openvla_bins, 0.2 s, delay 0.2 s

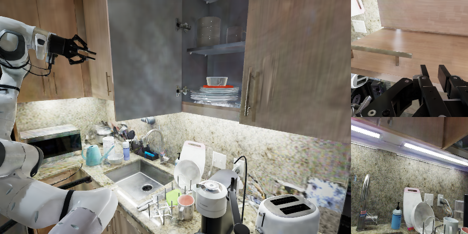R -383 -282 833, 85 15 51, 20 -98 -4, 21. Camera 800, 0 -98 -22

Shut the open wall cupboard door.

144 127 133 128 131 129 63
